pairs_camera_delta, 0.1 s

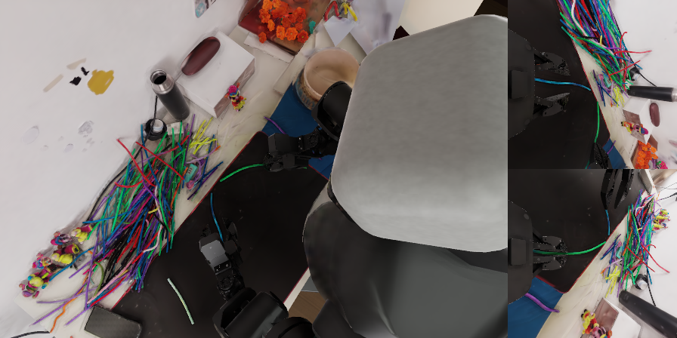R 37 -16 849, -57 20 80, -7 -98 19, 5. L -117 169 812, -29 -48 83, 91 -41 8, 46. Camera 863, 0 -19 -98

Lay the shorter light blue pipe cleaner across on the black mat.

R: position x=+0 y=+0 z=+4 rotation rx=+0.6 ry=-0.2 rz=-0.5 grip=-5 | L: position x=-2 y=-1 z=+4 rotation rx=-0.1 ry=+0.3 rz=+1.9 grip=-22
